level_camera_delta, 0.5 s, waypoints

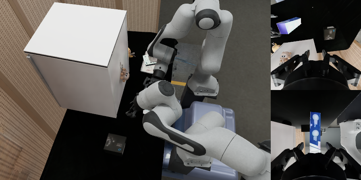R 104 1171 684, -34 19 -92, 94 -1 -35, 85. L -25 982 485, -44 88 17, -36 0 -93, 50. Camera 1317, 0 85 52, 100 0 0

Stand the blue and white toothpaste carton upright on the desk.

R512486524498499501500 L501501499500500501501
